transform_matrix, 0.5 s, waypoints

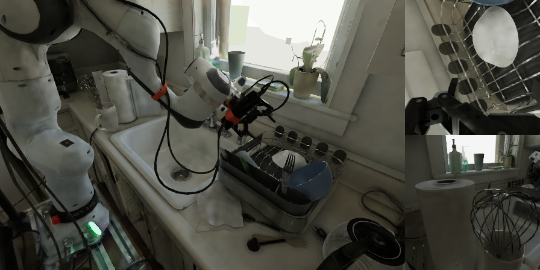R 588 -302 206, 54 -53 -66, -49 44 -75, 84. Camera 4 -594 577, 58 61 -54, 73 -69 -1
matrix: -0.686 -0.489 0.539 0.588 -0.727 0.441 -0.526 -0.302 0.019 -0.753 -0.658 0.206; gripper: 0.084

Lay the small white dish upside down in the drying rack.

matrix: -0.687 -0.486 0.540 0.586 -0.727 0.444 -0.524 -0.303 0.015 -0.753 -0.658 0.208
